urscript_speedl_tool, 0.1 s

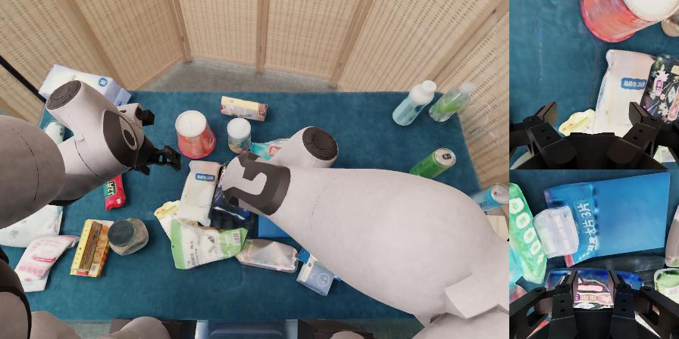R 36 769 253, -26 96 5, -18 0 -98, 36. L -232 738 301, 25 97 -2, 97 -25 3, 85. Camera 851, 2 93 38, 100 -2 0

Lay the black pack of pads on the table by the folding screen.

speedl(in_tool([0.000, 0.000, 0.000, 0.00, 0.00, 0.00]), a=5) # right
rq_move(146) # right
speedl(in_tool([-0.023, 0.117, 0.038, -0.14, -0.04, 0.15]), a=5) # left
rq_move(0) # left
